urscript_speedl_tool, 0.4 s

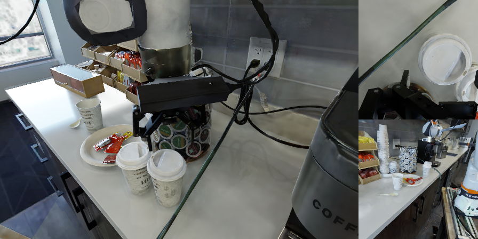R -25 288 368, 0 100 2, -97 1 -24, 89. Camera 456, -1 52 86, 100 3 0

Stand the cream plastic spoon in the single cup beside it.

speedl(in_tool([0.002, 0.001, 0.003, -0.01, 0.00, 0.00]), a=5)
rq_move(0)
